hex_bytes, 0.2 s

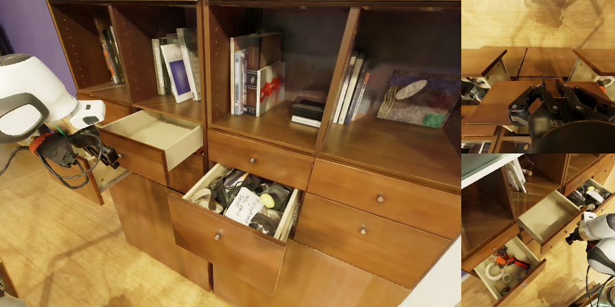R -363 405 573, 18 93 32, -88 1 47, 33. Camera 320, 1 53 85, 100 -2 0

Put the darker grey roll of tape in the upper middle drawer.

80992D7BF7FB88E7F5A1A
